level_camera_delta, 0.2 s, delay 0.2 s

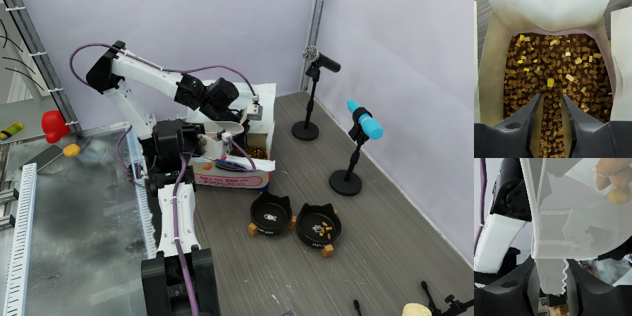R -148 531 630, 15 19 97, 12 97 -20, 26. L 25 696 730, 74 67 -10, -13 -1 -99, 17. Camera 843, 0 72 70, 100 0 0

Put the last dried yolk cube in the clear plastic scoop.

R500500500500500500474 L501507501500499499499
